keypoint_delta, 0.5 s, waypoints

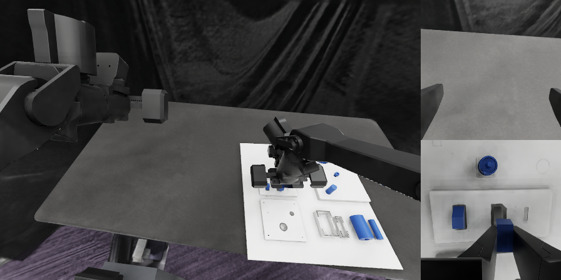R 213 503 243, 13 99 11, 99 -13 -6, 9. L -168 263 328, 10 62 78, 99 -2 -11, 86. Camera 553, 0 77 64, 100 0 0

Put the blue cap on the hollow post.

R501508507507498499490501500 L500500500
